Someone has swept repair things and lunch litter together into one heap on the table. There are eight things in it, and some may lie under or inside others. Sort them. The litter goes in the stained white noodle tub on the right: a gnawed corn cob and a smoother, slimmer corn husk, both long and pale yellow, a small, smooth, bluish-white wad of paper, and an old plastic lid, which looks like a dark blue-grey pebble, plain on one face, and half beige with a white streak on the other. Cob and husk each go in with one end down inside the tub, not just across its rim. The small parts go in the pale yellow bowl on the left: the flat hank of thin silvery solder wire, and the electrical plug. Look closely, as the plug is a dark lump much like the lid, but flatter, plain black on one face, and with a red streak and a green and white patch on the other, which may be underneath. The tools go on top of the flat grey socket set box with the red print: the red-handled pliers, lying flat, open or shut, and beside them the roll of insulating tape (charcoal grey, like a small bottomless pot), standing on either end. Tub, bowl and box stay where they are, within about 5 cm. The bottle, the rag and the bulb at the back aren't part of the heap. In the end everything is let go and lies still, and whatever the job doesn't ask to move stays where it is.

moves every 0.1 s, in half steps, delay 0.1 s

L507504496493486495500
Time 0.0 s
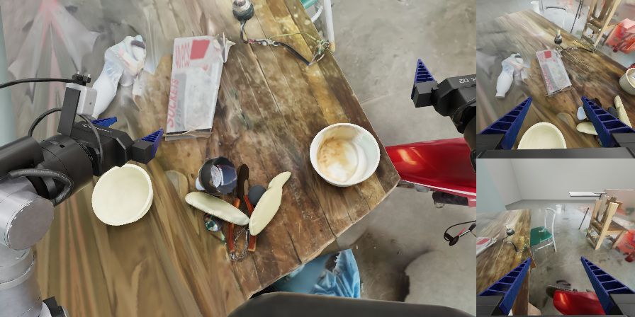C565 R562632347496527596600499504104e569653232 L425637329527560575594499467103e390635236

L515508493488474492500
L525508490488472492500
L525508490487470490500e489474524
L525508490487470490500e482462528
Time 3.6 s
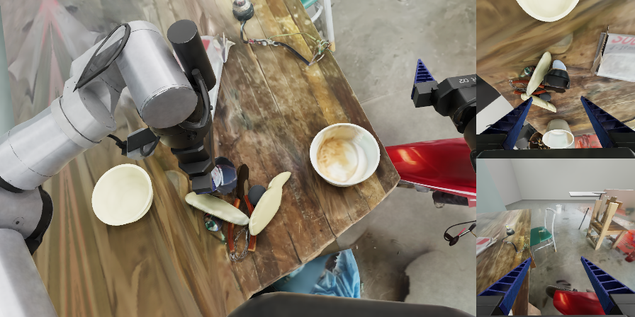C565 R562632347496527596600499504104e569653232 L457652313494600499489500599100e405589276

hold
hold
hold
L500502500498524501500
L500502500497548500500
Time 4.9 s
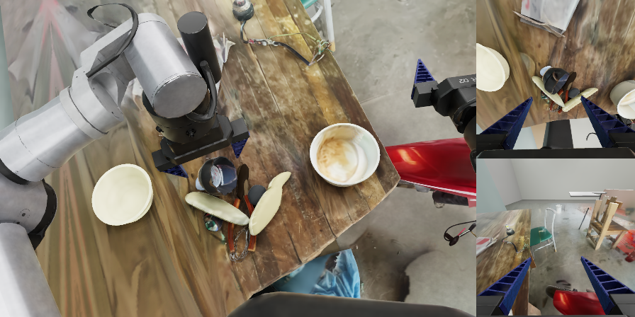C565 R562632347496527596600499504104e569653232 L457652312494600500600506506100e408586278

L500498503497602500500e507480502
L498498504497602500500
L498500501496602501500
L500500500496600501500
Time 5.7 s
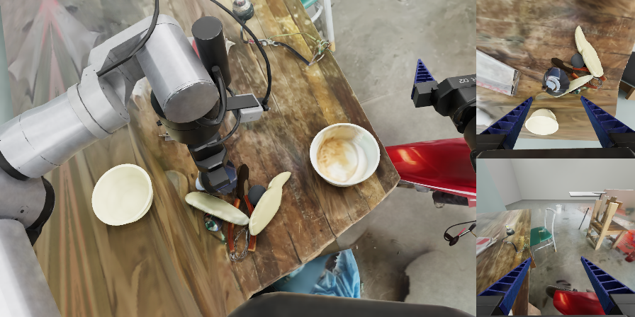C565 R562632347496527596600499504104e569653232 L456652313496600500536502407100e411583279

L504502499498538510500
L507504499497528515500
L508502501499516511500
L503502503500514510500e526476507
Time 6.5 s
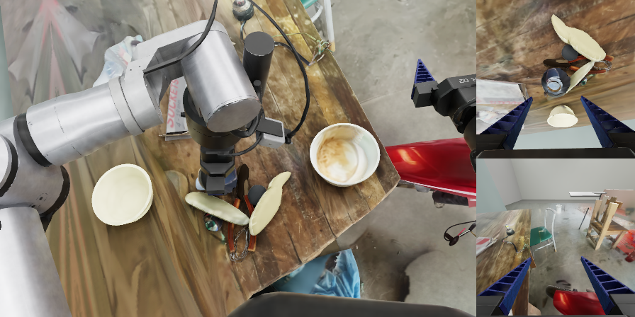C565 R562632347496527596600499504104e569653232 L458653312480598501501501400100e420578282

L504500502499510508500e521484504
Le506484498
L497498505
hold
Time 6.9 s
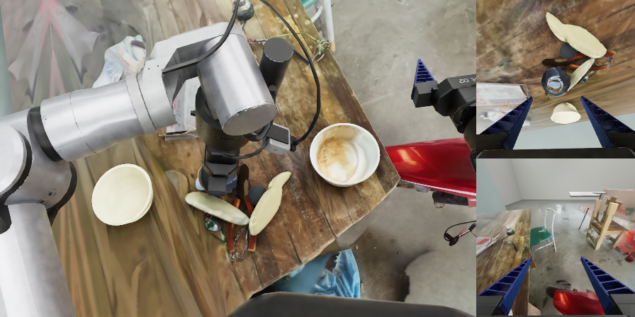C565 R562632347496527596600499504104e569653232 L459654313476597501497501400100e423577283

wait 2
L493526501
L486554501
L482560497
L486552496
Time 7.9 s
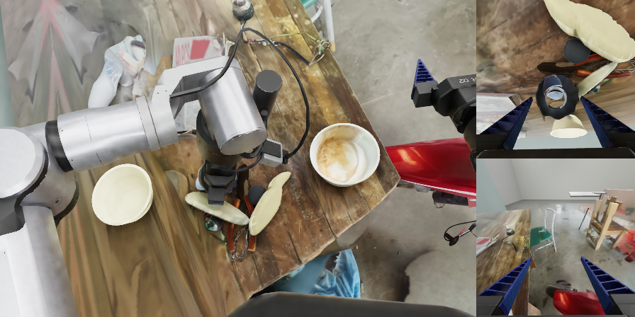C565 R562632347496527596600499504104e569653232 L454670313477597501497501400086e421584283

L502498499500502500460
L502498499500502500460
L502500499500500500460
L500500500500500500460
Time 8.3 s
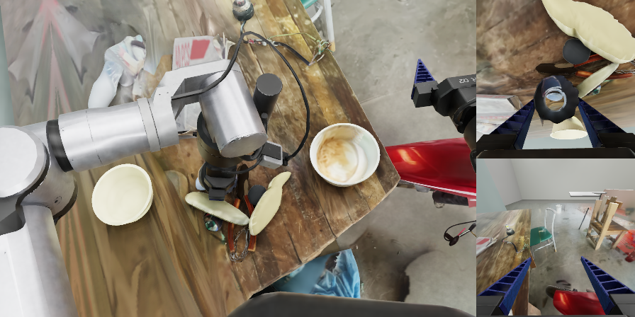C565 R562632347496527596600499504104e569653232 L455670313477597502497501400080e421583283

L506474501
L510450502
L516432507
L516428507
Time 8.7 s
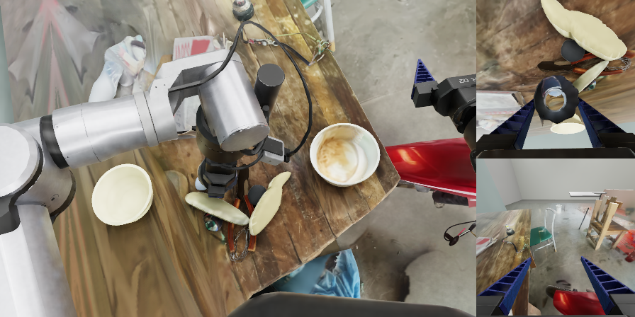C565 R562632347496527596600499504104e569653232 L456662313476597501496500400080e422580283

L511454507
L504486505
hold
hold
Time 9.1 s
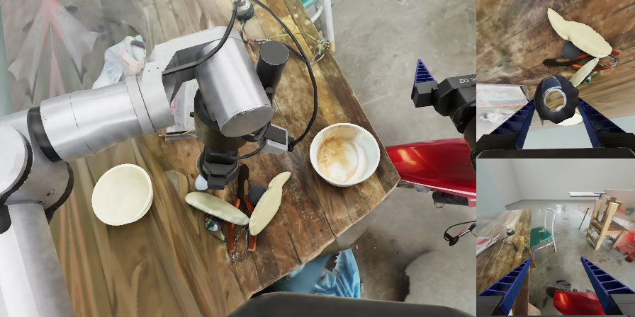C565 R562632347496527596600499504104e569653232 L458656314478597502498502400080e421577282

L492500522506488492490
L486500543513476487490
L480498555516470485490
L483500555516472482490
L480498558516470482490
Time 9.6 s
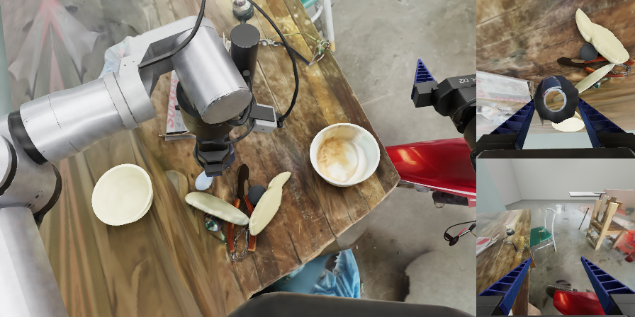C565 R562632347496527596600499504104e569653232 L455656323487599508516510402080e417577281

L482498556517470483490
L482498556517470483490
L482500556516470482490
L480500558516470482490
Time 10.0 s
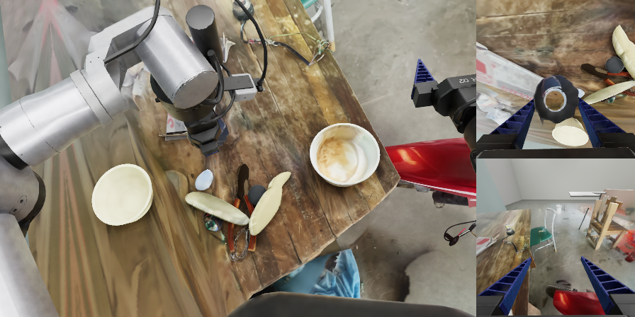C565 R562632347496527596600499504104e569653232 L451656335497598518539518410080e412578279

L479498556517472483490
L479498556517472483490
L482498556517470483490
L480498558517470483490
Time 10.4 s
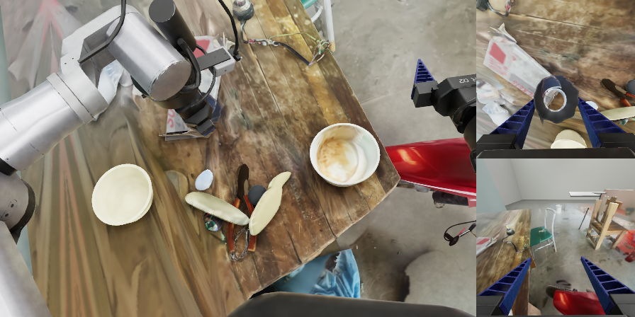C565 R562632347496527596600499504104e569653232 L447656346504595530560522423080e408580277

L480498558516472482490
L479498556516470482490
L479498556517470483490
L479498556517472483490e490524498
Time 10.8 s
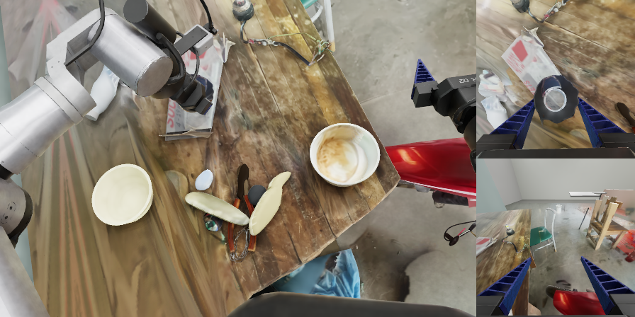C565 R562632347496527596600499504104e569653232 L444656358508590543578521441080e406582276

L479498556517470483490e494526499
L482500556516470482490
L483498555516472482490
L479498556517472483490
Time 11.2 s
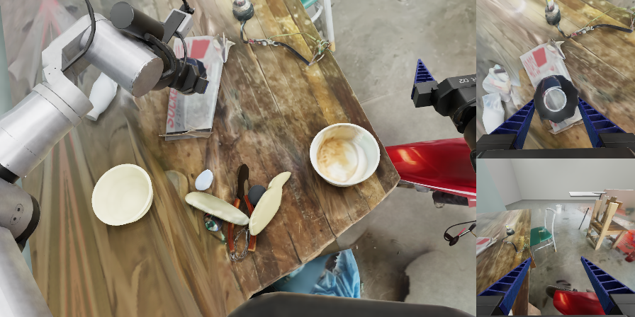C565 R562632347496527596600499504104e569653232 L439655370508583555591516462080e405586277

L480498555517472483490
L480498555516472482490
L479498556516472482490
L480498555516470485490
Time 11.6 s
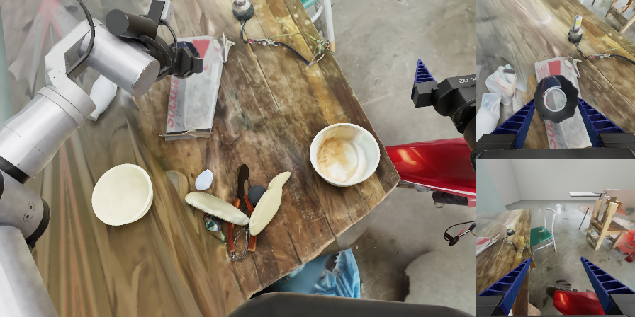C565 R562632347496527596600499504104e569653232 L435655382506575566598507483080e407590278

L482500554516470485490
L485508548514476486490
L483518540513478487490
L491512523508488494490
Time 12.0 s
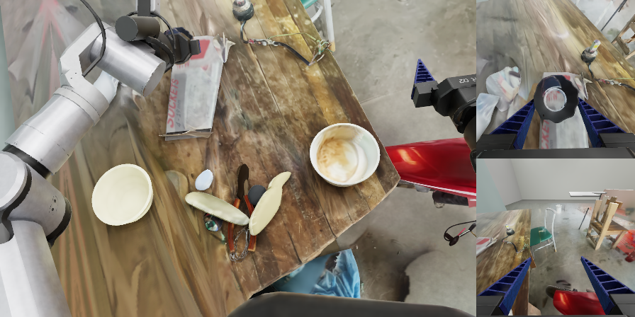C565 R562632347496527596600499504104e569653232 L432657392500567574600497503080e412594280

L496518514
L497520515
L497524513
L496510508
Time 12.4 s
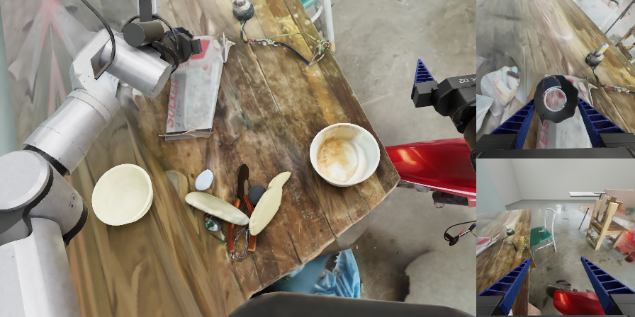C565 R562632347496527596600499504104e569653232 L431661394499566575600497504080e415597281

L498510504
L501512504
L503514503
L501510504
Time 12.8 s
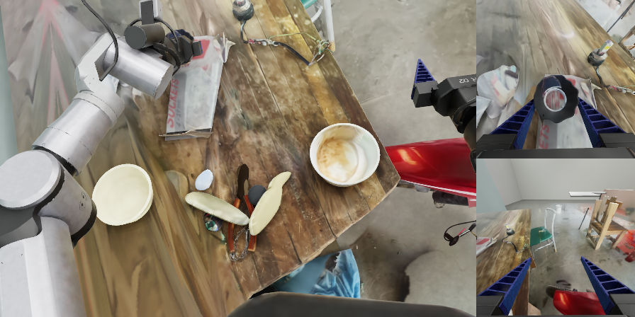C565 R562632347496527596600499504104e569653232 L431663395499566575600497504080e417599282

L501508504
L501508504
L501506504
L500500503500500497524
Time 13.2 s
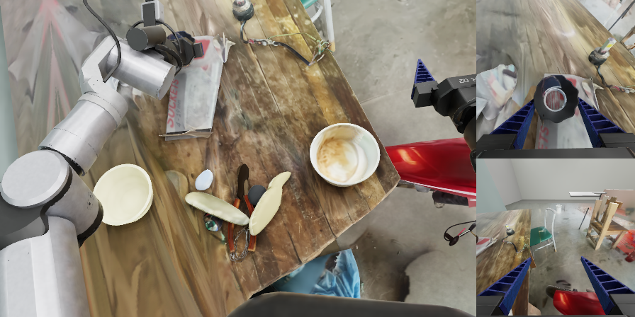C565 R562632347496527596600499504104e569653232 L431665396499566575600497504080e419600282

L501496502500500497524
L500496503500500500520
hold
L501496502
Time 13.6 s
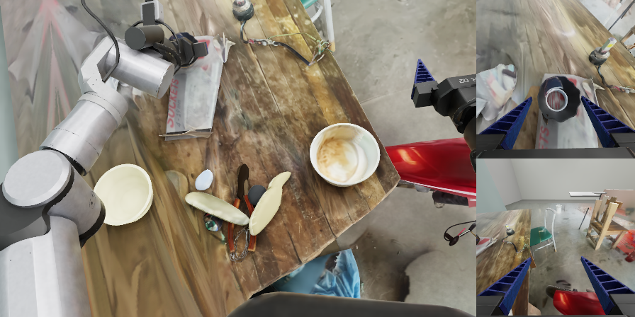C565 R562632347496527596600499504104e569653232 L431665396499567575600496504102e419601282

L503496500
hold
hold
hold
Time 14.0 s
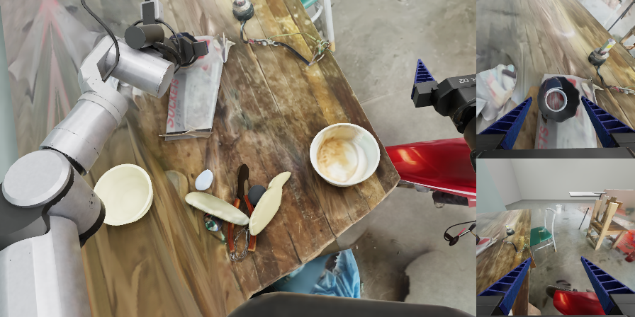C565 R562632347496527596600499504104e569653232 L431664395499567575600496505102e415598281

hold
L500472482
L501444460
L508442450
L517458442496506501500
L518482434490512503496
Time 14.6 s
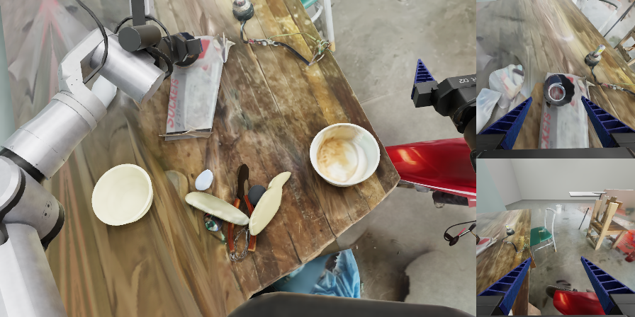C565 R562632347496527596600499504104e569653232 L431654386499567574600497504102e407592277

L517494432485514504500
L517508429481514505491
L517510429483512504493
L515512430483512504500e474496480
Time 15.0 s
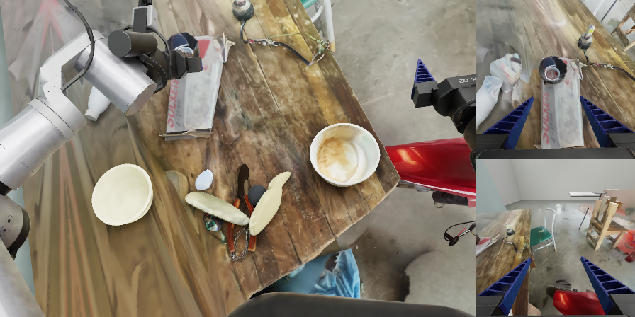C565 R562632347496527596600499504104e569653232 L434654372503576565600500495093e399587273

L514512429483514504493e476498481
L516512428484512503493
L514512429483512504500
L517512429483514504493
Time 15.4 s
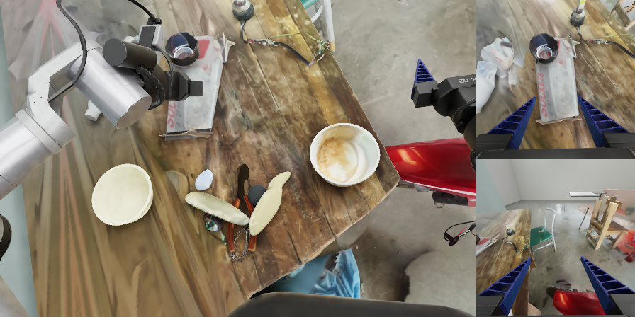C565 R562632347496527596600499504104e569653232 L437657355507584553599502484086e395585269

L514508432483514504493
L513510430483512504500
L514510432483512504493
L514510429483514504493
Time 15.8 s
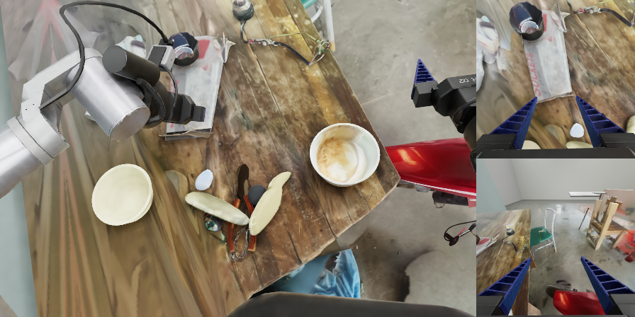C565 R562632347496527596600499504104e569653232 L440659342508590543597503476078e393583267

L513508430485512504500
L513510430484512505493e491506492
L516512428483514504493e493510495
L515512433484512503500
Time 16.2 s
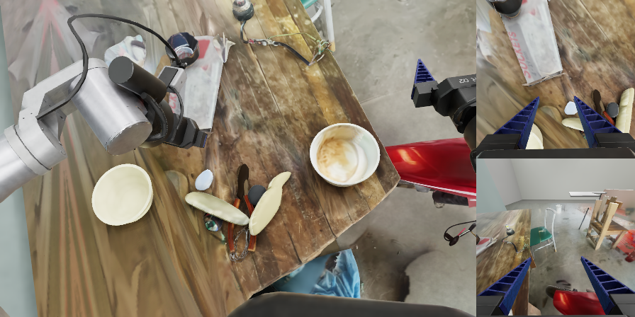C565 R562632347496527596600499504104e569653232 L442661328509595531594503466069e391583265

L507506458490506503500
L506504467491506502494
L508506465491506502494
L506506467493506501500
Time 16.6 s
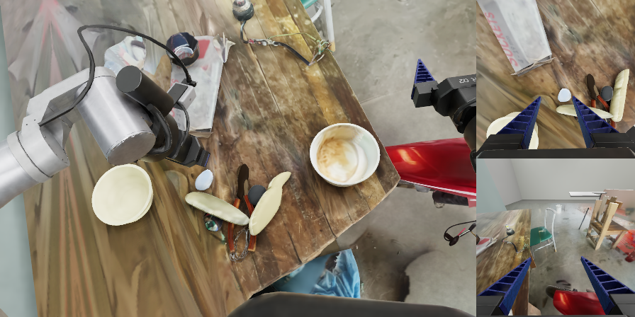C565 R562632347496527596600499504104e569653232 L444662320508597524592502461063e391583265

L506504472493504501500
L502504477494504502500
L503504482
L505504483496502501500
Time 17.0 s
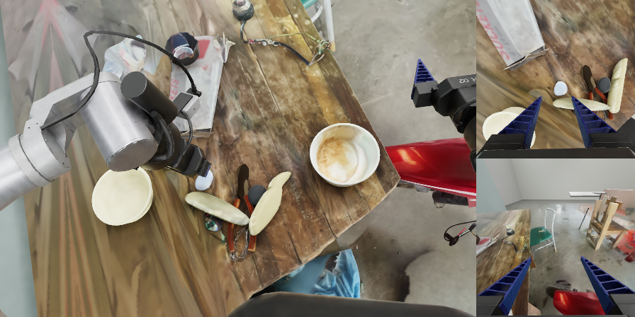C565 R562632347496527596600499504104e569653232 L444662315508598520591502458063e391583265

L501502486
L503502487497502500500
L503502487497502500500
L503504487496502501500
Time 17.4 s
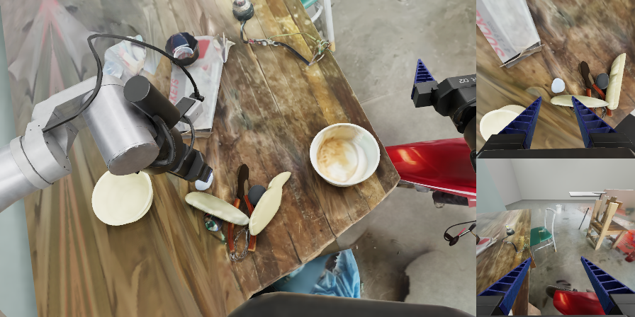C565 R562632347496527596600499504104e569653232 L445663313508598518590501457063e391583265

L500502490
L501502494
hold
hold
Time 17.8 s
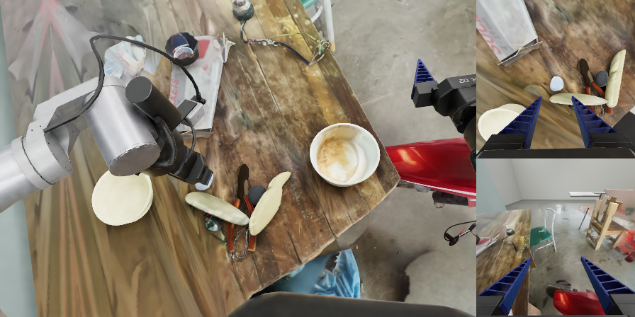C565 R562632347496527596600499504104e569653232 L445664312508598517590501456063e391584265

hold
L503526503499504498500
L505550506499506498500
L502554506
L502546506500502500500
L502538506
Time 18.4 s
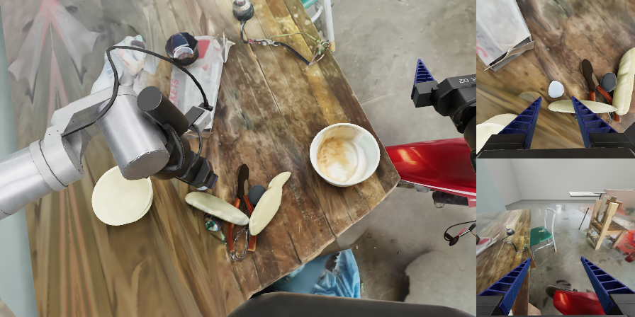C565 R562632347496527596600499504104e569653232 L446672313508598517589500454063e392587266

L501534502
L500524503
L500516503
L500508503500500500460
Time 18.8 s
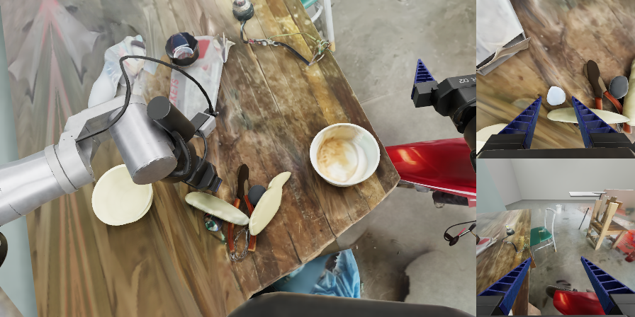C565 R562632347496527596600499504104e569653232 L446677314508598517588500453063e392590267

L498504501500500500460
L498502501500500500460
L498502501500498500470
L498502501500498500471
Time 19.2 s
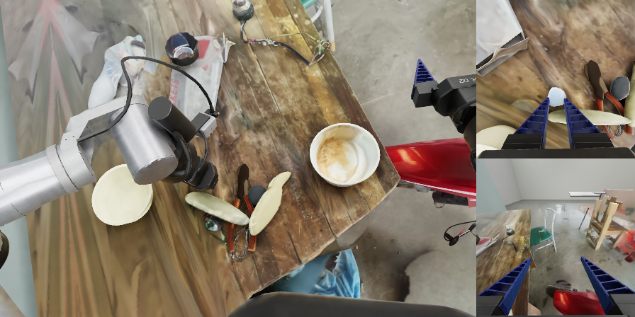C565 R562632347496527596600499504104e569653232 L446678314508598517589500453030e393590267

L500502500500500500471
L500500500500500500471
L500470500
L500442500
L504418505
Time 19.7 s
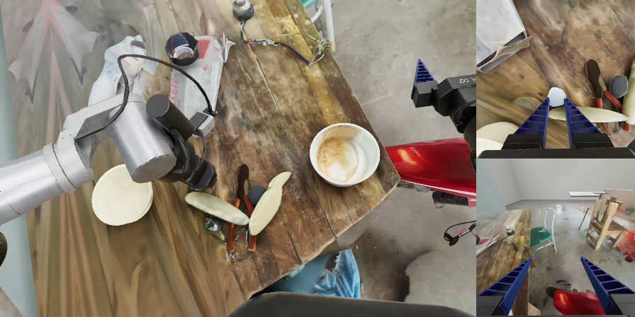C565 R562632347496527596600499504104e569653232 L446672314508598516589500454030e392588267

L504414502
L503446503e497490497
L503482503e500506500
L500502497
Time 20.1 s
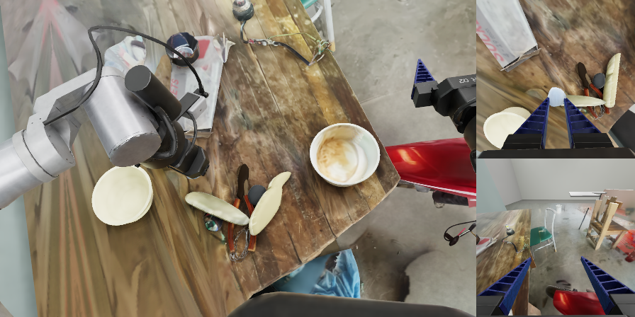C565 R562632347496527596600499504104e569653232 L446662314508598517589500454030e392584266

hold
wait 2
L529498504503498500490
L560496507
L565494506503500497490
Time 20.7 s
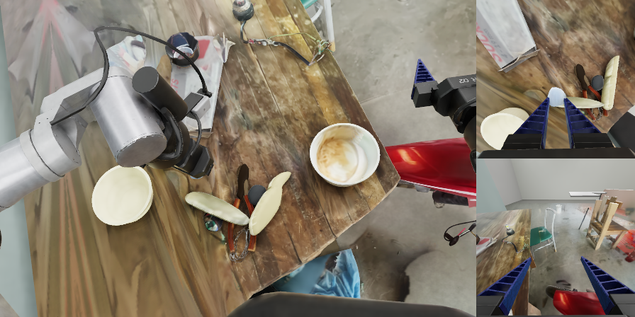C565 R562632347496527596600499504104e569653232 L452661314508598518589501455030e395585269

L560494510504496499490
L566496511504496499490
L564496509503498497490
L560496510503496497490
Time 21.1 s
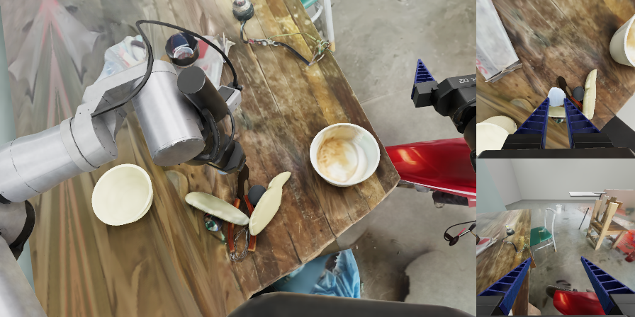C565 R562632347496527596600499504104e569653232 L465661316509597520590501457030e404587276

L566494511506496498490
L564494509504496499490e549518525
L563496511504496499490e552520525
L569496511503496497490
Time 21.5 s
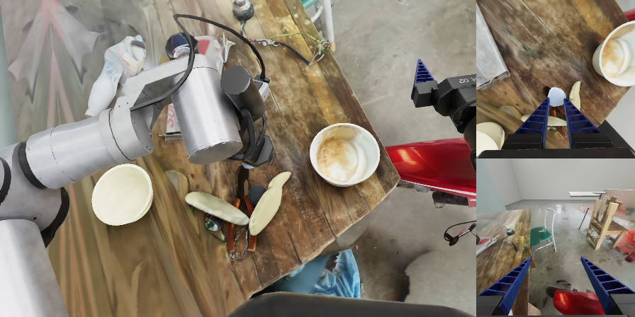C565 R562632347496527596600499504104e569653232 L479660318510597524592501460030e414590281

L562494509503496497490
L563494511504496499490
L566496511504496499490
L563494511504496499490
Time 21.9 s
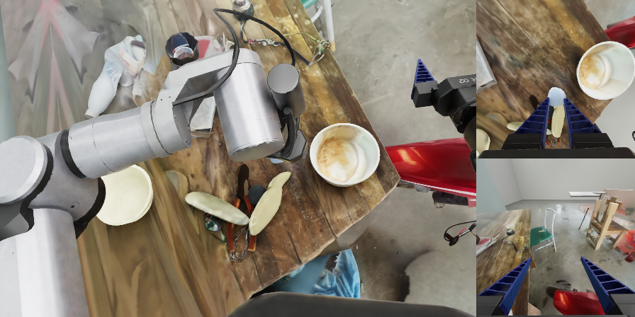C565 R562632347496527596600499504104e569653232 L493659320510596527593501462030e425591285

L561494512504496499490
L567494512506496498490
L563496511504496499490
L560496510503496497490e558512502
